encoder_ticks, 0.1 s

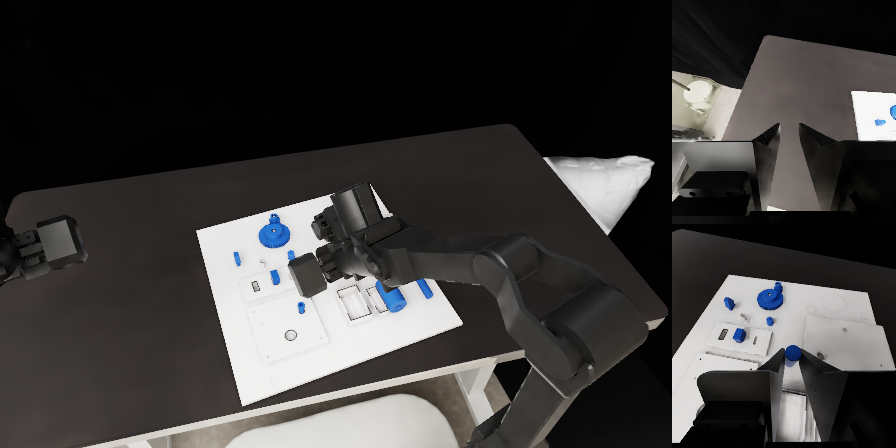R joints 19 91 47 -1 0 0, 391 -117 78, 67 22 -71, 31 -95 0, 13. L joints 10 82 74 -45 -1 -2, 370 318 201, 58 12 -81, 21 -98 1, 22. Camera -122 -4 708, 67 -16 -72, -23 -97 0
2264,3086,2586,2033,2050,2052,13,2163,2984,2886,1533,2038,2024,22

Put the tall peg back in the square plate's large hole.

2174,3139,2624,2047,2050,2050,6,2163,2984,2886,1533,2038,2024,22
